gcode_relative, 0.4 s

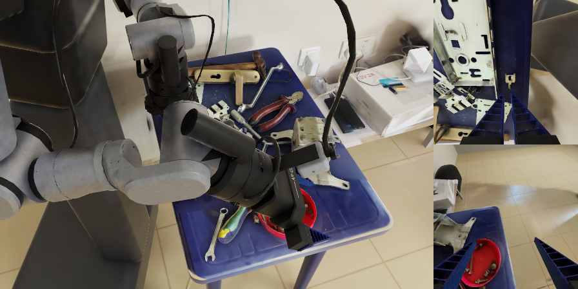R 441 -218 161, 81 12 -58, 15 -99 1, 103. L 137 76 44, -2 8 -100, -97 -26 0, 13. Camera 283 -532 705, -4 64 -77, 100 6 0

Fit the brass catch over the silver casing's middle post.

T2 G91 G1 X-1.7 Y-0.8 Z-1.6 A0.2 B0.3 C-0.1 S12.8
